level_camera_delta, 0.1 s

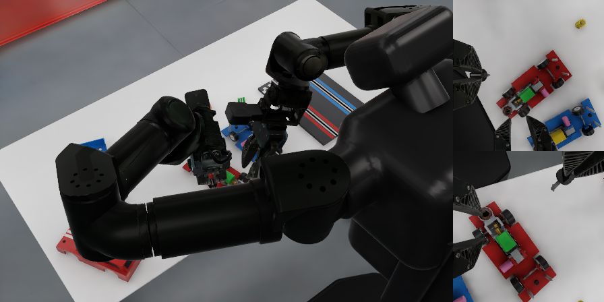R 42 1102 815, -35 93 -13, -27 4 96, 33. L -44 1023 726, 2 97 24, 98 -6 20, 7. Camera 1170, -1 78 62, 100 1 0

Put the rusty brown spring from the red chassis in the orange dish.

R502499487502508496501 L491493495505510503493
